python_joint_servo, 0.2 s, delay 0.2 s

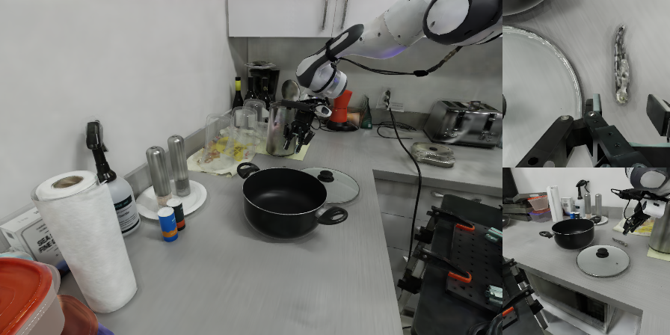R joints -19 52 -1 -77 33 118 59, 699 -142 94, 7 48 -88, 99 -13 0, 48. Camera 254 646 492, 56 -68 -48, -77 -64 1
arm.servo_j([-0.336, 0.899, -0.014, -1.352, 0.568, 2.065, 1.036])
arm.gripper.move(0.048)

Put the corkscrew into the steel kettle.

arm.servo_j([-0.328, 0.903, -0.028, -1.344, 0.608, 2.061, 1.039])
